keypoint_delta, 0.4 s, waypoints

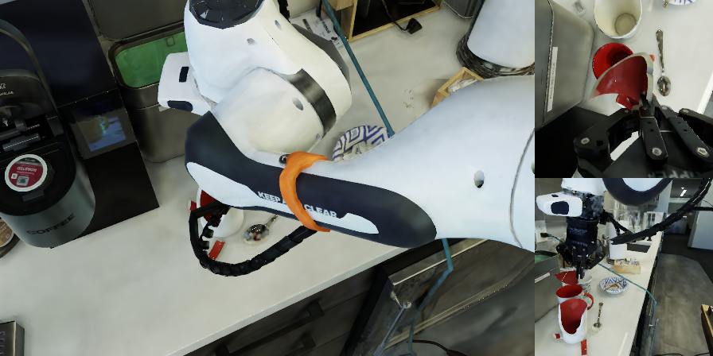R -38 663 460, 0 98 20, 61 16 -78, 7. Camera 869, 0 85 52, 100 0 0

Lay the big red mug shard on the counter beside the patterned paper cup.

R642482625450489504443494519
